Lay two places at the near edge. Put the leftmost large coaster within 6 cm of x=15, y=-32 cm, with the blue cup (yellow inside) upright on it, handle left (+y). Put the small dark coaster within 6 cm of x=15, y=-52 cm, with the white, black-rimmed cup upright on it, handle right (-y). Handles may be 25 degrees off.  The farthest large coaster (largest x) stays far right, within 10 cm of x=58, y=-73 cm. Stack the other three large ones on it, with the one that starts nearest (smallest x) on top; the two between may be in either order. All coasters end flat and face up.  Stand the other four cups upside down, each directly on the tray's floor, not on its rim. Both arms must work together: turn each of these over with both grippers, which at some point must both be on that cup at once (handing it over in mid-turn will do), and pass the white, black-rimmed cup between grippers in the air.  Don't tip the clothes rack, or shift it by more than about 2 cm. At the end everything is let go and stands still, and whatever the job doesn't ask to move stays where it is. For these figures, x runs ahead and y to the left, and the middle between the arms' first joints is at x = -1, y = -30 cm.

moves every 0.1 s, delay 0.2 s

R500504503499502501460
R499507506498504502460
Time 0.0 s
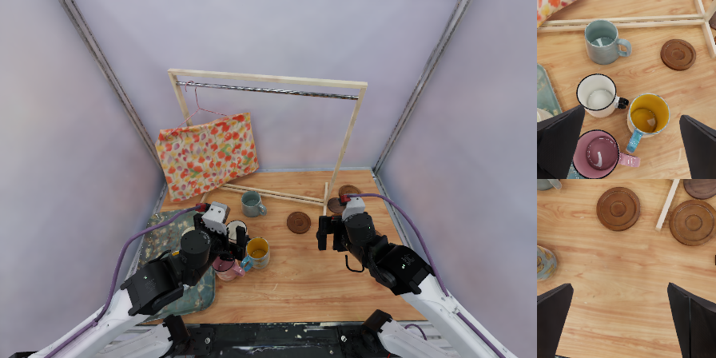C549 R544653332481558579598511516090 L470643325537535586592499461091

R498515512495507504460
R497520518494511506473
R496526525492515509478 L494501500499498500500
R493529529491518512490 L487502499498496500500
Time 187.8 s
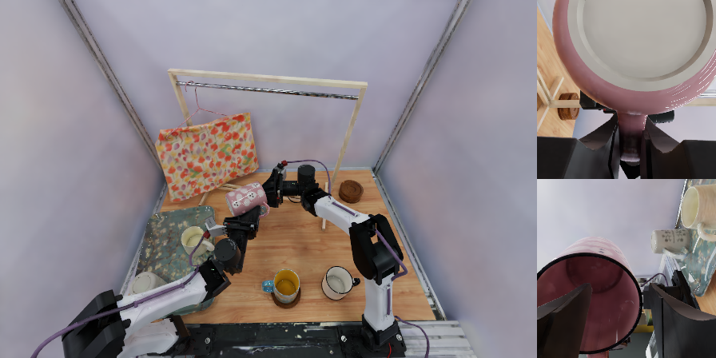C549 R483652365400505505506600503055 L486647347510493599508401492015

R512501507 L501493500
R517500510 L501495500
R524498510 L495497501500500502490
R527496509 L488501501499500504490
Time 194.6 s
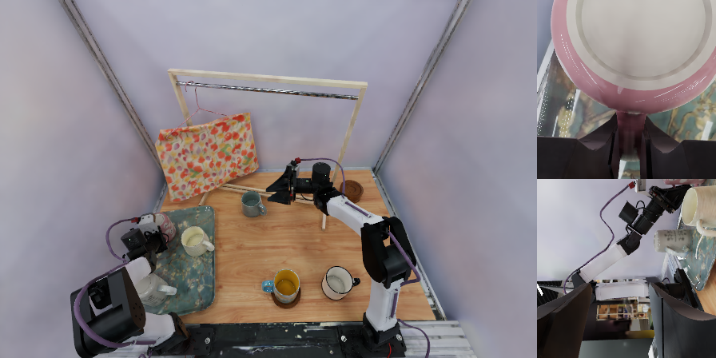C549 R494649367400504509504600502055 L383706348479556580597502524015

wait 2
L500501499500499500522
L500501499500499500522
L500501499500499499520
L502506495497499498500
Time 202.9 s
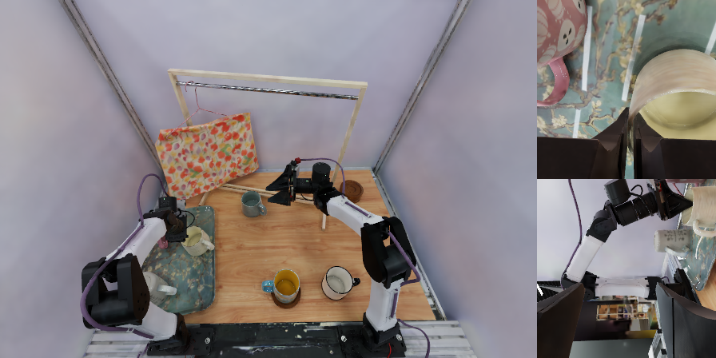C549 R494649367400504509504600502069 L407701345489592538599508511006

L503500500
L503500500
L503500500
L502490504502501499496
L501480508505500499496
L502473508505501499496
L503467508506501498496
L508458509510502496496
L510449513516503494496
L514444517522504491496
L518444518525504489496
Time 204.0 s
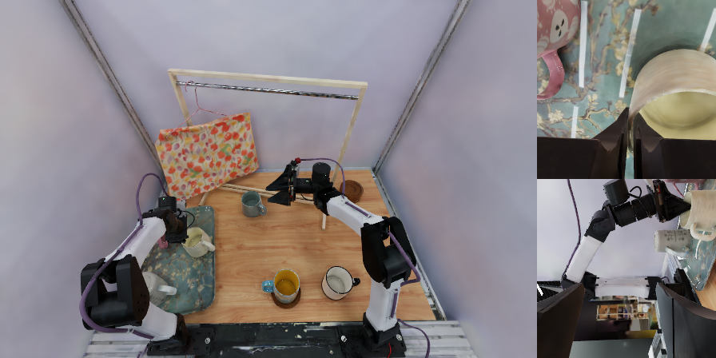C549 R494649367400504509504600502069 L408700344491593536599505510006

L521449518526505487496
L523455517527505486496
L524460517527506484496
L525459519528506484496
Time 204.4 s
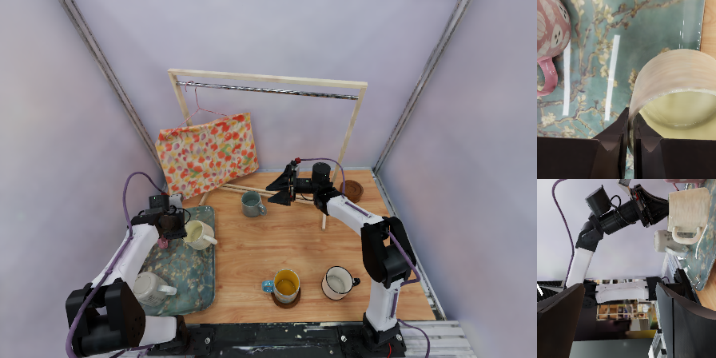C549 R494649367400504509504600502069 L414688345502585552600494506006

L525455522530506483496
L526451524532506483496
L526448525533507483496
L526446525534507483496
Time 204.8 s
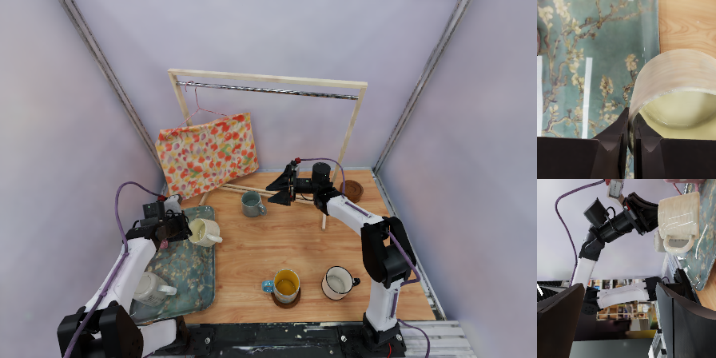C549 R494649367400504509504600502069 L420685345516574565598479500006

L527444525534507483496
L527442525535507482496
L527438524536507482496
L527434524537507483496
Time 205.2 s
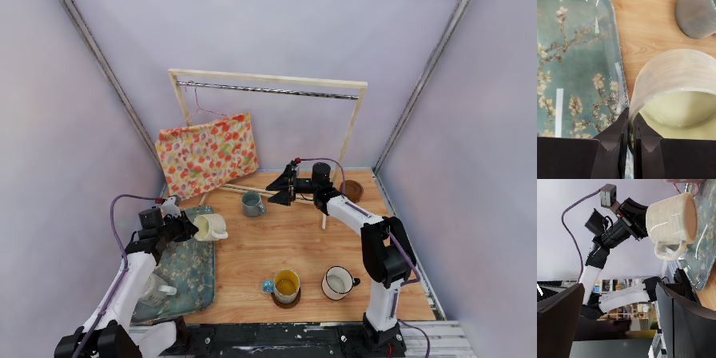C549 R494649367400504509504600502069 L426681347527559576594467493006

R498495497 L527430523538507483496
R497489495 L527426522539507483496
R498490495 L521432518534506488496
R494483487499501502500 L521431516534506488496
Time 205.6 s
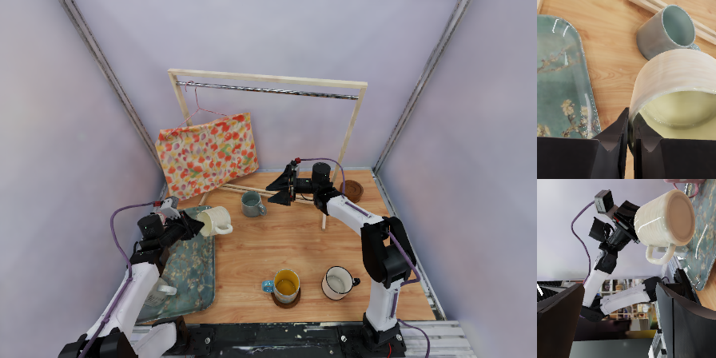C549 R494649367400504509504600502069 L433675351537536586587454482006

R490475479499502503500 L521429515535506487496
R483473470499503503500 L523429514537506486496
R480471467500503504500 L523432512535506486496
R482473471502503504500 L518436510532504488496
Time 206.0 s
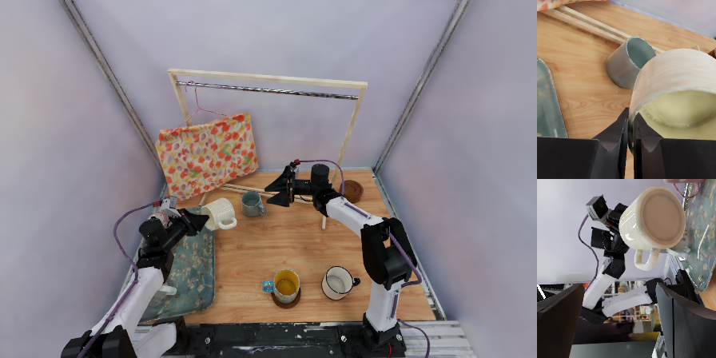C549 R493649366401504510504600500069 L438669354542517589582450471006

R484480479501504504500 L513437508530502490496
R486487487500504503500 L509440506528501491496
R487491491500504503500 L506445505526500492496
R488490492500503503500 L504451504523499493496
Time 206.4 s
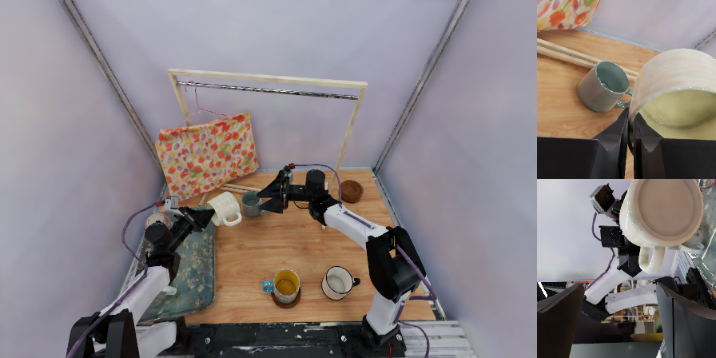C549 R487645356401502511502600500069 L445662356548495588574447457006

R491489492501502503500 L503454503520499494496
R492489492501502502500 L502456503519499494496
R493490492 L501457503519498494496
R492491491 L501459503518498495496
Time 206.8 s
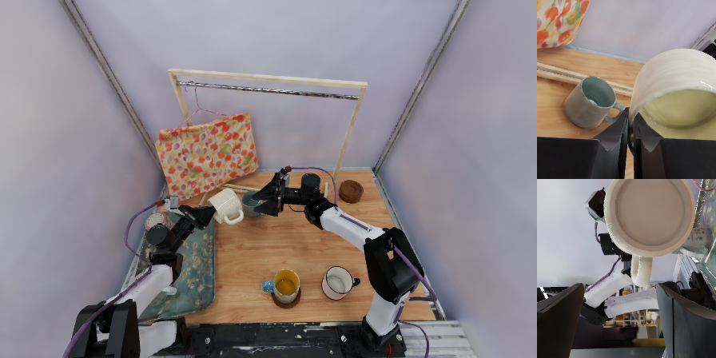C549 R483645355401502513502600499069 L447658357550485586570449451006

R493491491 L501461502517498495496
R496491492 L499462502516497496496
R499490494 L497464502515497496496
R501490495 L496467502513496496496
